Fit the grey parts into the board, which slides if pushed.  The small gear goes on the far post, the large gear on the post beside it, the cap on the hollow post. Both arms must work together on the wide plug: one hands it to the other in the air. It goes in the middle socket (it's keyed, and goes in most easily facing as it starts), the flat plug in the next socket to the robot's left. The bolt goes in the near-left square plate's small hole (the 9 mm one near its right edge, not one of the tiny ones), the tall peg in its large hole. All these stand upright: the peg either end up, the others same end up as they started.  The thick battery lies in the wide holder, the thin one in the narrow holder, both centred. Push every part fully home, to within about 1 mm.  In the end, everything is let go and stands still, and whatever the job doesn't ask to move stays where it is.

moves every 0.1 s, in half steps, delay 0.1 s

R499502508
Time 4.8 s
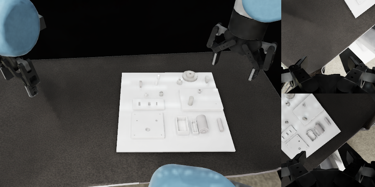C545 R553600373501600501577500437085 L427601363498600501579502439085

R495508534500492500500
R487518569500484500500
R474532604500476500500
R458550631498470500500
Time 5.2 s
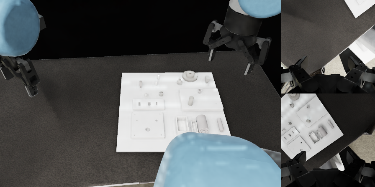C545 R552601381501600501581500442085 L427601363498600501579502439085

R436572652498464500500
R414596662498460500500
R392618662498460500500
R372638651498460500500
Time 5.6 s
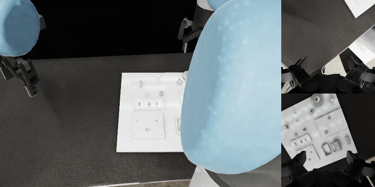C545 R540615409501600501592500461085 L427601363498600501579502439085

R360654632498460500500
R356660607498462500500
R359656582498466500500
R376640555498472500500
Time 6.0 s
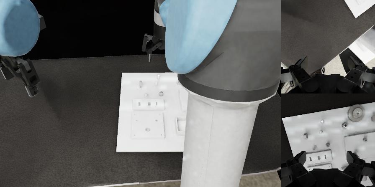C545 R514642433500600501599500485085 L427601363498600501579502439085

R401612533500478500500
R439574515500486500500
R472536504498494500500
R492512499
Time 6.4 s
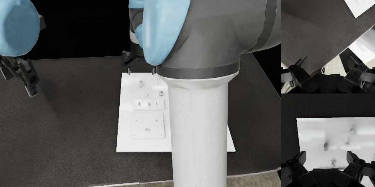C545 R498660440500600501600500497085 L427601363498600501579502439085

R498504498
R498506496
R498506496
R498506496
R500504498
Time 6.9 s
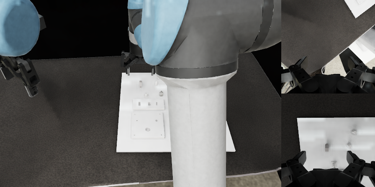C545 R498660440500600500600500498085 L427601363498600501579502439085

hold
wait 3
R500510498500502500460
R500518498500502500460
R500522498500504500460
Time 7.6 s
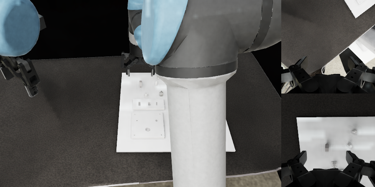C545 R498662439500600500600500497075 L427601363498600501579502439085

R500520500500504500460
R500518500500504500470
R500516500502502500483
R500514498
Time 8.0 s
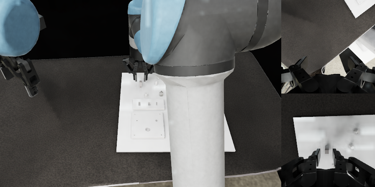C545 R498665439500600500600500495025 L427601363498600501579502439085

R502512498500502500500
R502512500
R500510500500504500500
R500508502
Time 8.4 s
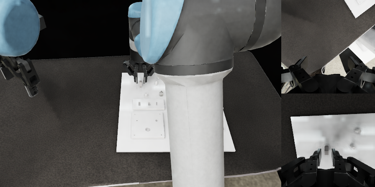C545 R498667439500600500600500494023 L427601363498600501579502439085

R500508500
R502506500
R500506500
R500504502
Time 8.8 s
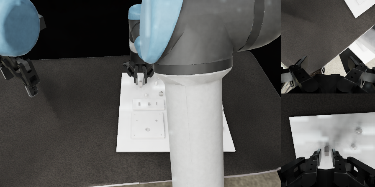C545 R498669439500600500600500493023 L427601363498600501579502439085

R500504502
R502502500
hold
hold
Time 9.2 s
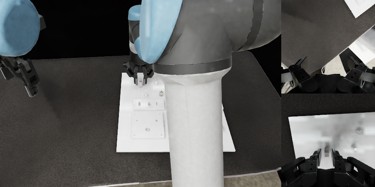C545 R498669439500600500600500493023 L427601363498600501579502439085

R500496502
R500496502500502500477
R500498502500502500477
R500498502500500500479
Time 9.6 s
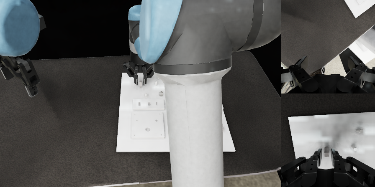C545 R498669439500600500600500493015 L427601363498600501579502439085

R500498500500500500491
R500498500500500500491
R500500500500500500491
hold
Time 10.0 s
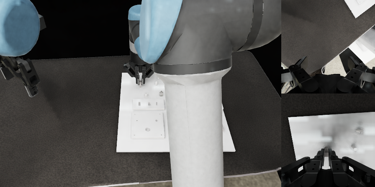C545 R498669439500600500600500492009 L427601363498600501579502439085

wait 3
R500490500
R500482500
R500484500
R500492502
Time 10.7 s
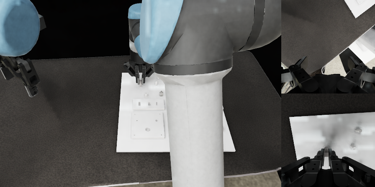C545 R498668439500600500600500493009 L427601363498600501579502439085

R500496502
R500496502
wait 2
R501494466498498506491
R496486389489494515491
R493480321482490523491
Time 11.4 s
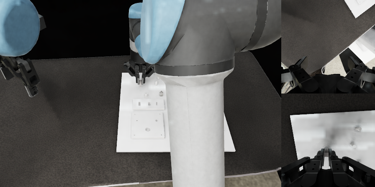C545 R498667435498600498600502494009 L427601363498600501579502439085

R493482331484490521491
R497490410491494511491
R498498476
hold
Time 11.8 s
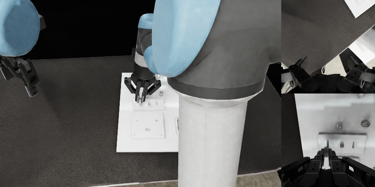C545 R497664411488599490599512498009 L427601363498600501579502439085

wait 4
R500506502
R500506506
R501508508
R501506508
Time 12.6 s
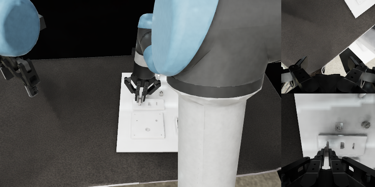C545 R497665412488599490599512498009 L427601363498600501579502439085

R501506508
R499506508
R500504506
R502506504
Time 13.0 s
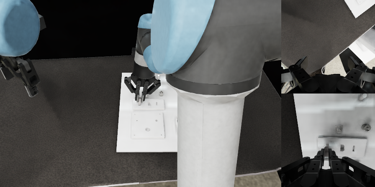C545 R497666413488599490599512498009 L427601363498600501579502439085

R502504502
R502506502
R502506502
R502506502
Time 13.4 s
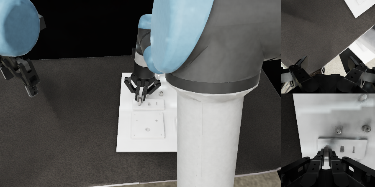C545 R497666413488599490599512498009 L427601363498600501579502439085

R502506502
R502504502
R502504502
R504504504
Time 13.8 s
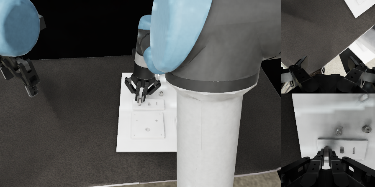C545 R497667413488599490599512498009 L427601363498600501579502439085

R504504504
R502502504
R502502504
R502502502
R502502502
R502502502506500494491
R500502500511500491491
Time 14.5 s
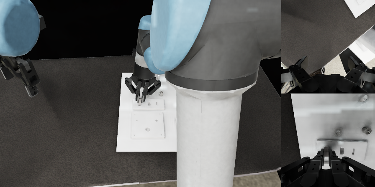C545 R497668414488599490599512498009 L427601363498600501579502439085

R500502500509500493491
hold
hold
hold
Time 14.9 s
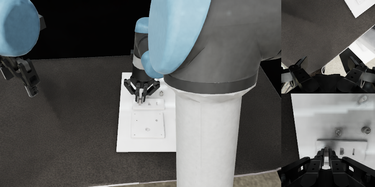C545 R497668414492599494600508499009 L427601363498600501579502439085

hold
R500498500504500494491
R500498498507500490491
R498500498509500489491
R498502498509500491491
R498504498507500492491
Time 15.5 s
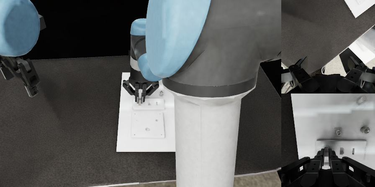C545 R497668414497600497600503499009 L427601363498600501579502439085

R498506498504500494491
R498506498
R498506498
R500504498500500500514
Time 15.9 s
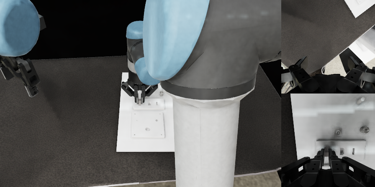C545 R497669414500600500600500499009 L427601363498600501579502439085

R500504498500500500510
R498502498500500500510
hold
R500492498
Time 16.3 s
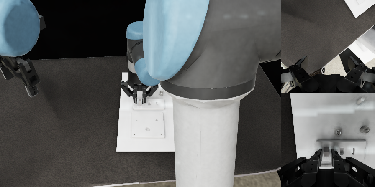C545 R497669414500600501600500499019 L427601363498600501579502439085

R500480500
R500474500500500500516
R500472502500500500516
R500480502502500500514
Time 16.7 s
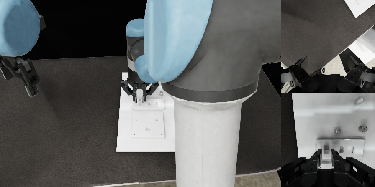C545 R497667413500600500600500499026 L427601363498600501579502439085

R498486502
R500492502
R500494500
R500494500
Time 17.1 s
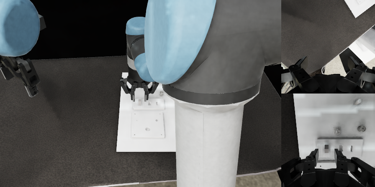C545 R497665413500600500600500499034 L427601363498600501579502439085

R498494500
R500496502
R500498500
R500498500
R542498529
R622502579
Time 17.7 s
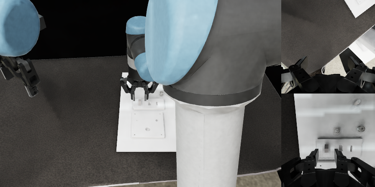C545 R497665414500600501600500499034 L427601363498600501579502439085

R659504594
R606506558
R533506515
R500506500
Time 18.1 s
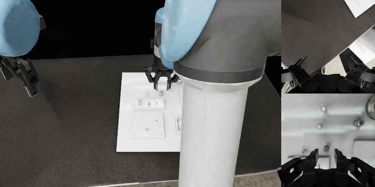C545 R518664426500600501600500499034 L427601363498600501579502439085

R500506500
R500506500
R500506500
R500504500
hold
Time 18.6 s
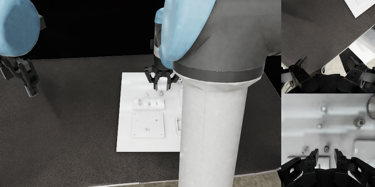C545 R518665426500600501600500499034 L427601363498600501579502439085

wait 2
R500506500498500500492
R500512500498500500492
R500516500500500500493
R500514500
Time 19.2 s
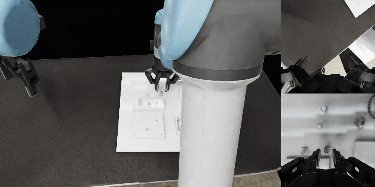C545 R518666426500600500600500499027 L427601363498600501579502439085

R500514498
R500514498
R500512498
R500510498
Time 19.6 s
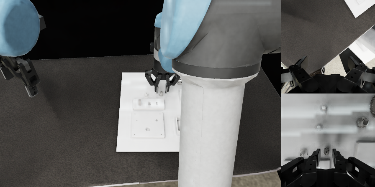C545 R518668426500600501600500499027 L427601363498600501579502439085

R500510498
R500508498
R500508498
R500508498
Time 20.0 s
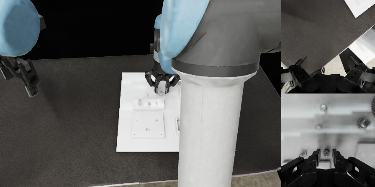C545 R518670427500600501600500499027 L427601363498600501579502439085

R500508498
R500506496
R500502496
hold
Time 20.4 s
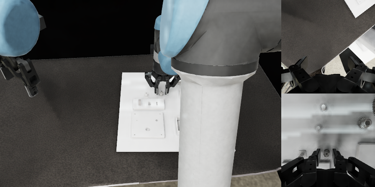C545 R518671426500600501600500499027 L427601363498600501579502439085

hold
R500498500500500500473
R500498500500500500473
R500498500500500500475
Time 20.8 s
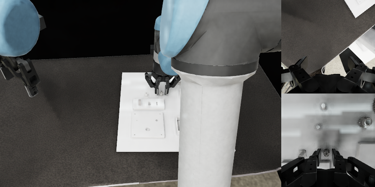C545 R518671426500600500600500499018 L427601363498600501579502439085

R500500500500500500488
R500500500500500500488
R500500500500500500488
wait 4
R500490500
R500482500
R500484500
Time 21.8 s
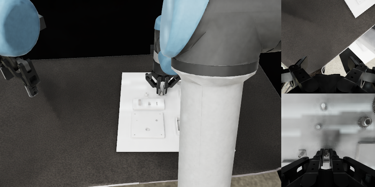C545 R518670426500600500600500499012 L427601363498600501579502439085

R500492502
R500496502
R500496502
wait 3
R482494499506500498490
R440482492520500498490
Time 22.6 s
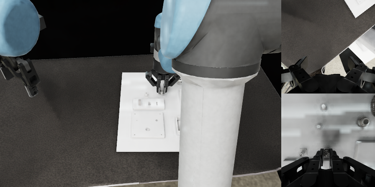C545 R518669426500600501600500499012 L427601363498600501579502439085

R405472479532500498490
R411472477530500500490
R455486485516500501490
R488496495
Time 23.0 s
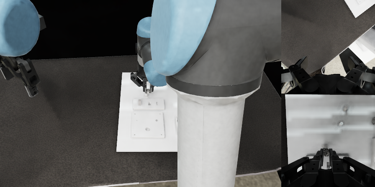C545 R504664424500599517600500499011 L427601363498600501579502439085

hold
hold
hold
hold
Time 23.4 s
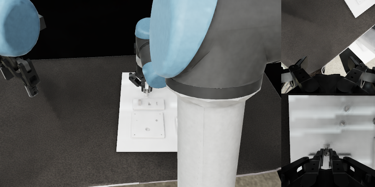C545 R503664423500598518600500499012 L427601363498600501579502439085

hold
R500504500
R500506500
R500508502
R500510500
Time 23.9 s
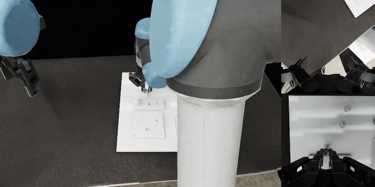C545 R503664423500598518600500499012 L427601363498600501579502439085

R500510500
R500510500
R500512502
R500512502
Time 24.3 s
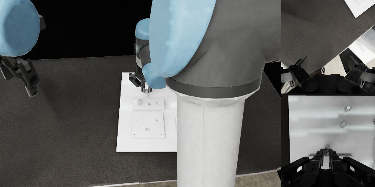C545 R503665424500598518600500499012 L427601363498600501579502439085

R500510502
R500510502
R500510502
R500508502
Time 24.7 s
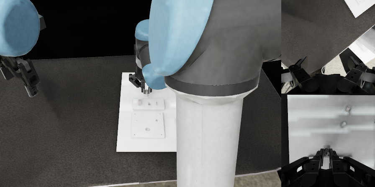C545 R503666424500598518600500499012 L427601363498600501579502439085

R500506502
R500506502
R500506502
R500504504
R500504504
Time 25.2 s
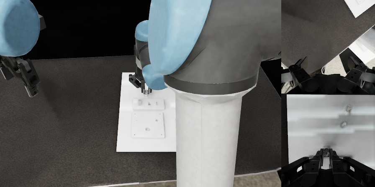C545 R503666424500598518600500499012 L427601363498600501579502439085

hold
hold
hold
R500502502
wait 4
R500500502492500501490
R500500502484500501490
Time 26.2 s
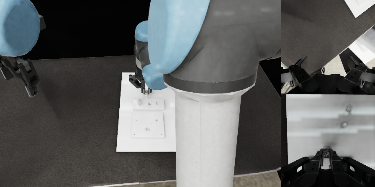C545 R503667424500598517600500499012 L427601363498600501579502439085

R500502502478500500490
R500502502476500500490
R500504500482500501490
R500504500486500501490
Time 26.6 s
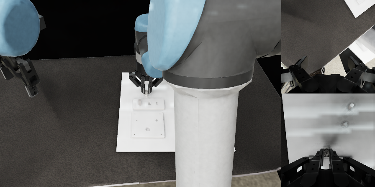C545 R503667425500600504600500499012 L427601363498600501579502439085

R500504500494500500514
R500502500496500500510
R500500498500500500510
hold
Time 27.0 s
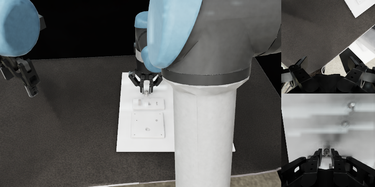C545 R503667425501600500600499499021 L427601363498600501579502439085

R500490498
R500478500
R500470500500500502531
R500468500502500502531
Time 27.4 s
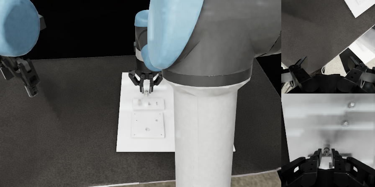C545 R503666425500600500600500499023 L427601363498600501579502439085

R502478500502500500529
R502486502502500500517
R502494500500500500506
R500494500
